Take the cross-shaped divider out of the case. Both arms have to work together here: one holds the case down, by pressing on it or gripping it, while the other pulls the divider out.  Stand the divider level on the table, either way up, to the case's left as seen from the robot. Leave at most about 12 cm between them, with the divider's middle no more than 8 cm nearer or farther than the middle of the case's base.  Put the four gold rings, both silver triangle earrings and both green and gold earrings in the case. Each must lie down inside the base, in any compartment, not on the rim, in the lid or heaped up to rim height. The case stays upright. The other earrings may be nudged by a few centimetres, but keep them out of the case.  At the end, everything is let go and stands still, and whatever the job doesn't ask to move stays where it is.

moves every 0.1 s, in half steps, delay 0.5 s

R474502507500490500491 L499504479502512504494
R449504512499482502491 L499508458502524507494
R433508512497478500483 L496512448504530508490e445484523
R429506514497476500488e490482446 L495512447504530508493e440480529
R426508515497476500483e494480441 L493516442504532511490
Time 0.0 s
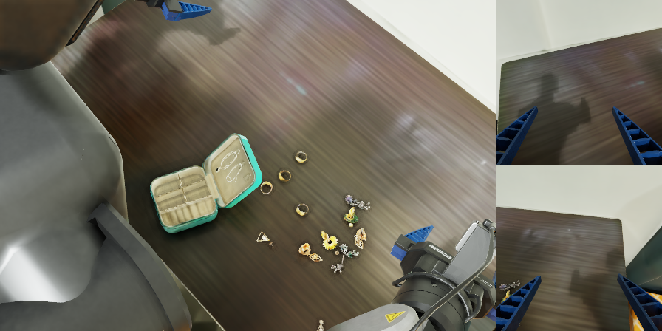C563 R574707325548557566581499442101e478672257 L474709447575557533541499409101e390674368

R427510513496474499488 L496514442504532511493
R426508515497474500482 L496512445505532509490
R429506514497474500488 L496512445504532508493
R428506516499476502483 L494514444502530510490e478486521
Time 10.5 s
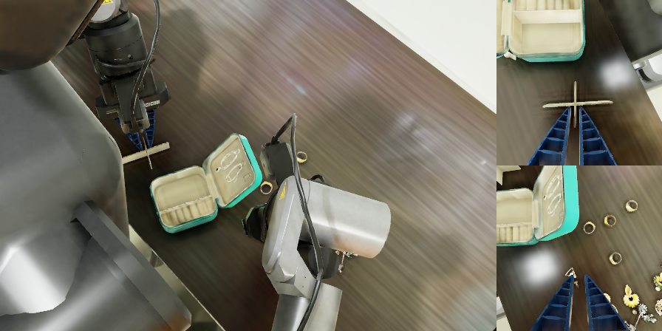C563 R509727342482593533595507531015e503664257 L452737380517586453406500467013e382646411

R561496517481512492511e547458559 L465462549e468468505
R538496510489506494506e539462534 L479480529
R538500508488506493500 L481482526
R536506506484510495500 L477478525
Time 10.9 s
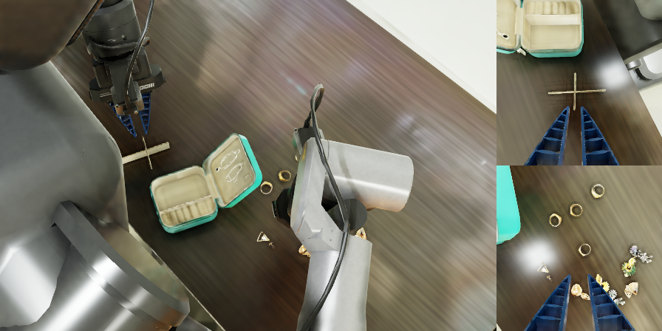C563 R521727344490597520597506522024e513659268 L450729385517586452406500467015e380641414

R537502512487510494500 L476478532
R521500506493504496500e523470526 L486488517
R510506503e521472512 L489490514
R516512500497500497500 L487490516
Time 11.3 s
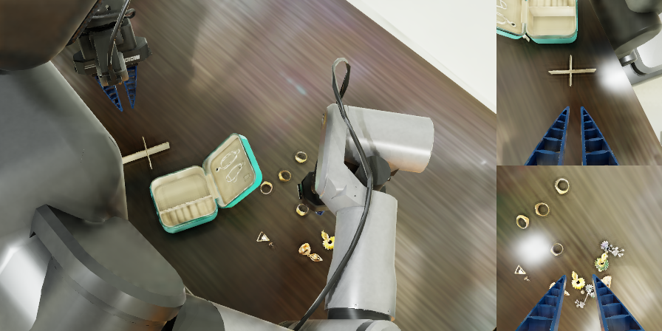C563 R531727347495599511599503514035e520654277 L445723393517586453406500467015e375636415

R513512500 L488490518
R507510504 L489492514
R506508502e516478505 L491492511
R505508504500502500500e519472505 L492494509
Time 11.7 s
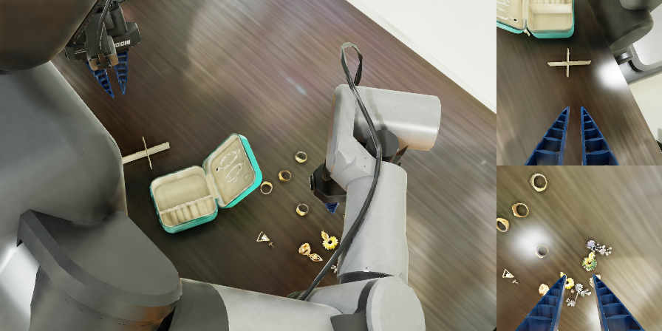C563 R536728348498600502600502509035e523649285 L441719397517586452406500467015e372631416

R513506497 L492494509
R508506499 L491494508
R507506501 L492494509
R503504503e508486506 L495498506
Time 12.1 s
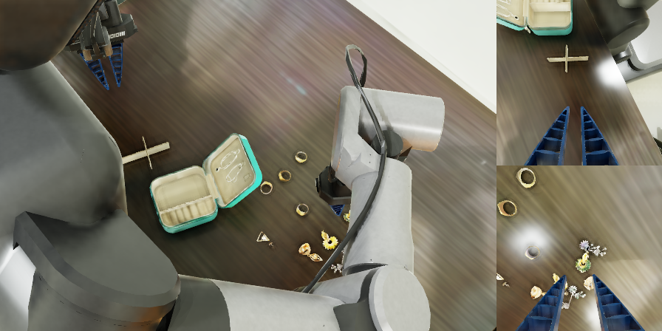C563 R538730348498600501600501509035e524647287 L439717400517586452406500467015e371629416

Re509486505 L497500503
R504498498
hold
hold
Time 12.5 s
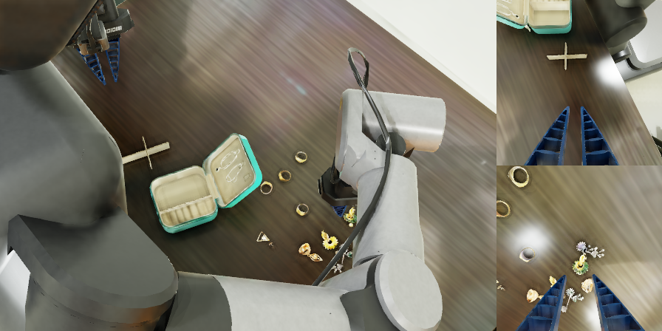C563 R540732348499600500600501508035e526644288 L438716401517586452406500467015e370628416

hold
hold
R499514502498510499500
R500526503498520499500
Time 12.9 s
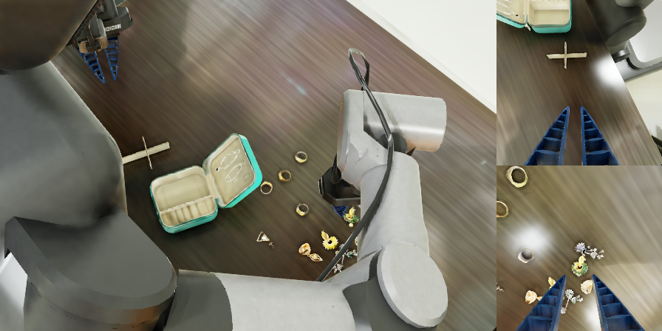C563 R540732348499600500600501508035e527643289 L438716402517586452406500467015e370627416

R499532502500514500500
R498532499
R500524497
R500516497e502492507
R501508498498498499495e506490505
R505500497498498499495
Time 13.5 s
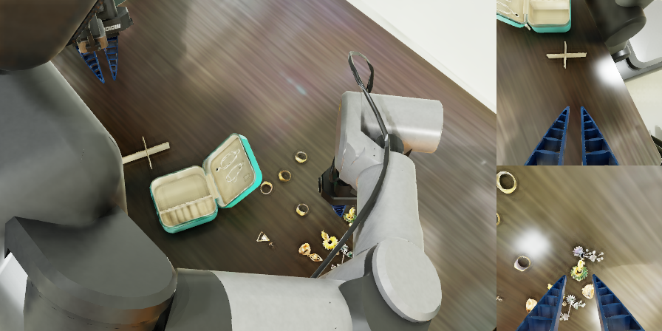C563 R540735349500600500600500501035e526644290 L437716402517586452406500467015e370627416

R503500497500500500490
R501502498500500500490
R500502500500500500490
R500500500500500500490
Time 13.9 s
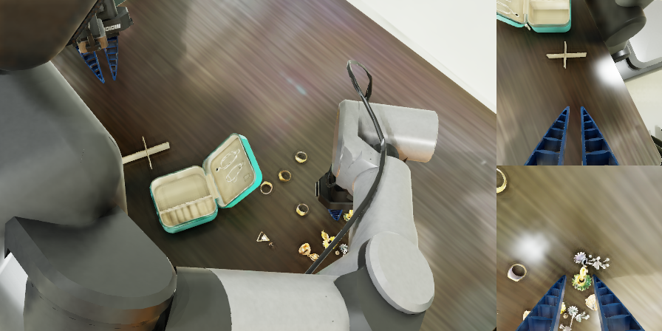C563 R539739349499600500600501499034e525644291 L437716402517586452406500467015e370627416

R500500500500500500495
R500500500500500500495
R500488500500500500495
R500476500500500500505
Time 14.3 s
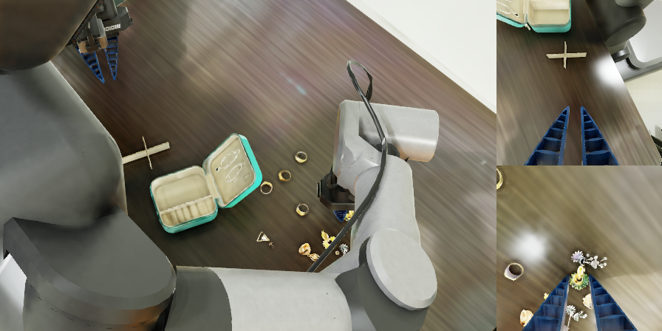C563 R540739349500600500600500499025e525644291 L437716402517586452406500467015e370627416

R502452501
R502434501
R503454505
R502484504e511482499
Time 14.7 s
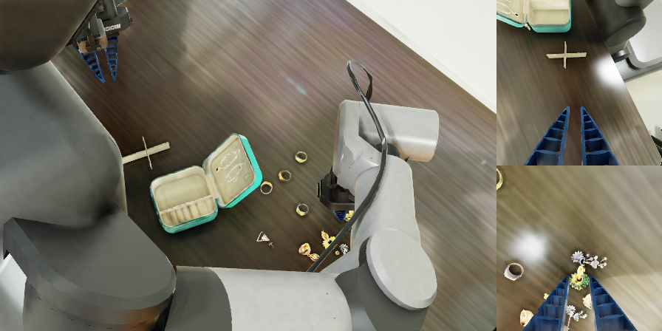C563 R540739348499600500600501499025e525643291 L437716402517586452406500467015e370627416

Re506488502
R504498498
hold
hold
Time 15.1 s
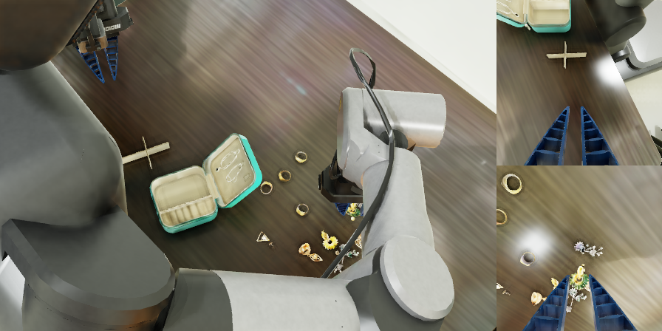C563 R540730348499600500600501499025e528640289 L437716402517586452406500467015e370627416

hold
R477498497501504498500
R454498491503506500500
R436500484502504501500
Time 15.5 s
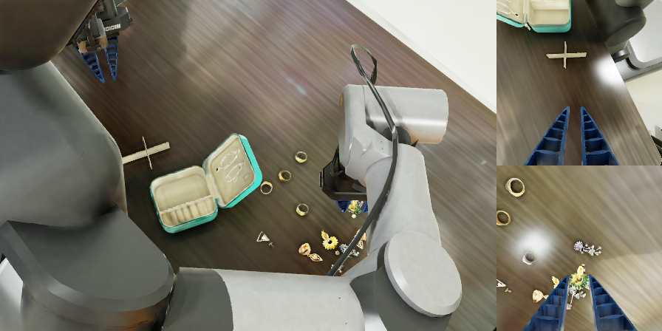C563 R540730348499600500600501499025e529639289 L437716402517586452406500467015e370627416

R436500481501506498500
R433500484503506500500e508490484
R433500481502504501500e510486488
R437496482501504498500
R435496485503506500500
R431500483502504501500
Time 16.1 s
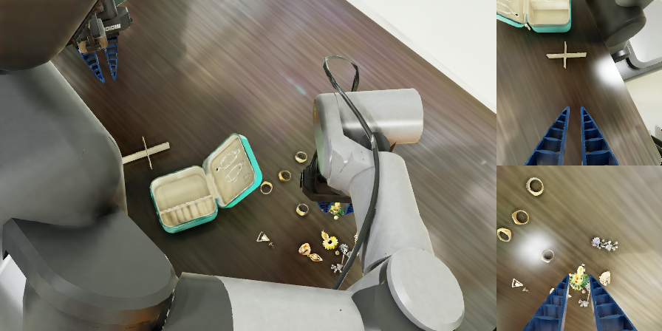C563 R531729347501600502600500494025e529640285 L437716402517586452406500467015e370627416

R434500483503506500500e502498501
R430498484503506500500e502494507
R436496487503504500500
R434498493503504500500
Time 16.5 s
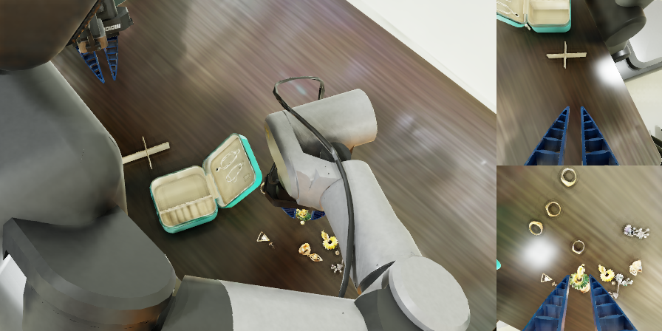C563 R517728344501600504599499488025e530639282 L437716402517586452406500467015e370627416

R430500494503506500500
R428498506502506501500
R430498513503508503500e478522534
R437500526504508501500
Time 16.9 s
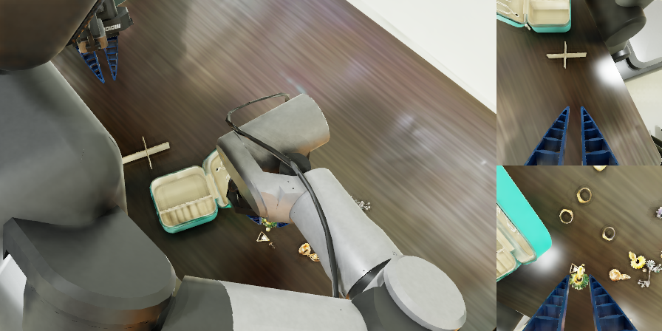C563 R504727341502600507598499483025e529640282 L437716402517586452406500467015e370627416

R444500534503506500500
R452500546503506500500
R460500552503506500500
R464500556504508498500e452528543
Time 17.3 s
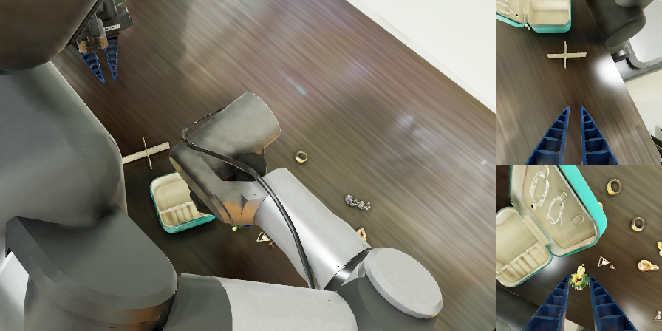C563 R491727342503600509597500477025e526645286 L437716402517586452406500467015e370627416

R464500556504508498500e453524542
R472502531
R485514524
R490526525501504498500
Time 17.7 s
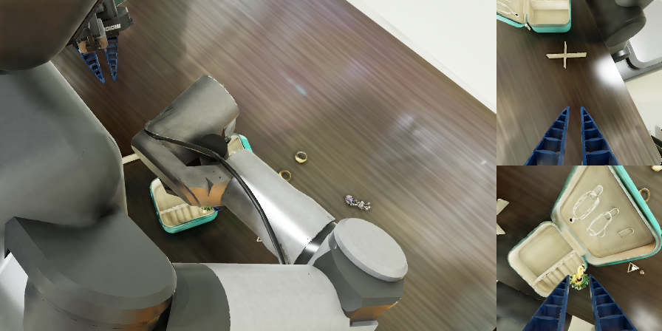C563 R480727350503599511596501472025e520649295 L437716402517586452406500467015e370627416

R486524520
R492524506
R497524500e479522488
R501524496e480524484
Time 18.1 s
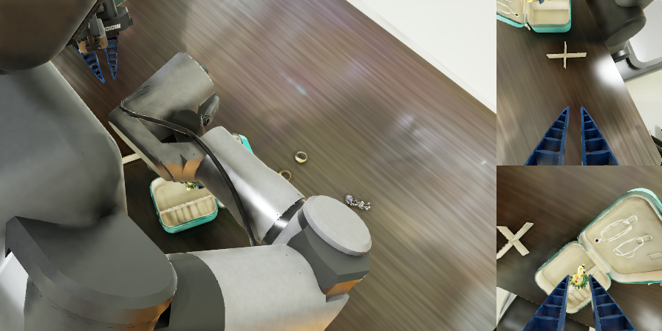C563 R474727358504599513595501469025e513652302 L437716402517586452406500467015e370627416

R497520495
R498516499
R499514502
R498514499
